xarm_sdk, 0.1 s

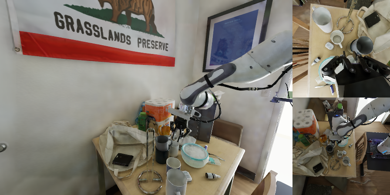R 626 59 179, 4 32 -95, 99 8 7, 35. Camera 262 582 563, 77 -60 -20, -61 -79 2
arm.set_servo_cartesian([625.5, 58.8, 178.8, 175.6, -18.3, 96.2])
arm.set_gripper_position(336)

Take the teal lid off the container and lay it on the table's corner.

arm.set_servo_cartesian([605.0, 17.5, 181.0, 174.4, -12.6, 102.5])
arm.set_gripper_position(338)
